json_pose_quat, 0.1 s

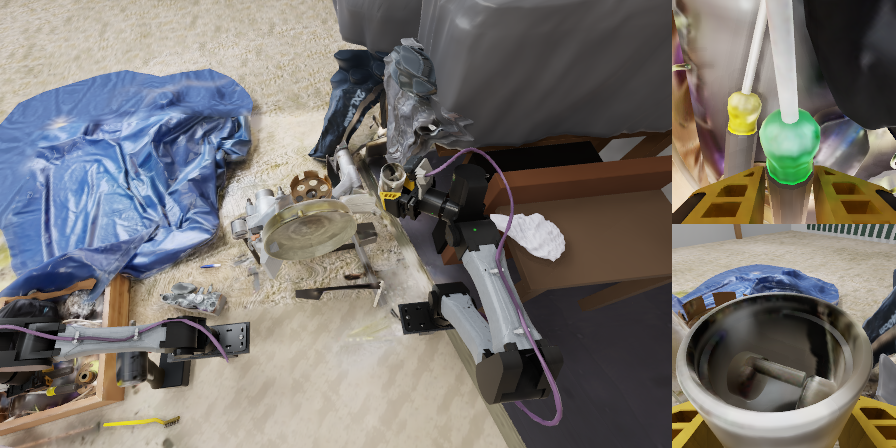R 251 -190 472, 65 73 -23, 75 -67 -1, 55. L -24 806 97, -1 2 -100, 98 22 -1, 23. Camera -173 -31 1107, 47 -3 -88, -11 -99 -2
{"right": {"position": [0.251, -0.190, 0.472], "rotation": [0.257, -0.718, -0.318, -0.563], "gripper": 0.055}, "left": {"position": [-0.024, 0.806, 0.097], "rotation": [0.013, -0.626, -0.780, -0.004], "gripper": 0.023}}

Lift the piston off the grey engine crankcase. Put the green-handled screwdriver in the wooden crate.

{"right": {"gripper": 0.014}, "left": {"position": [-0.025, 0.806, 0.077], "rotation": [-0.003, -0.619, -0.785, 0.006], "gripper": 0.000}}
